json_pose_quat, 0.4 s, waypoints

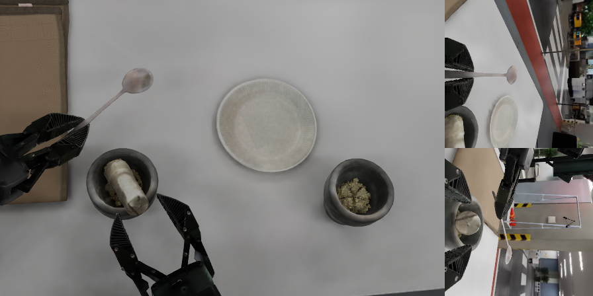R 369 20 117, 90 43 -9, 43 -90 0, 60. L 494 108 116, 61 -71 -36, -76 -65 0, 9. Camera 148 4 915, 36 -13 -92, -5 -99 12
{"right": {"position": [0.369, 0.020, 0.117], "rotation": [0.150, -0.722, -0.162, -0.656], "gripper": 0.060}, "left": {"position": [0.494, 0.108, 0.116], "rotation": [0.236, 0.749, -0.346, 0.514], "gripper": 0.009}}

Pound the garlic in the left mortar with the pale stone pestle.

{"right": {"position": [0.387, 0.030, 0.110], "rotation": [0.149, -0.722, -0.162, -0.656], "gripper": 0.019}, "left": {"position": [0.494, 0.108, 0.117], "rotation": [0.235, 0.749, -0.346, 0.514], "gripper": 0.000}}
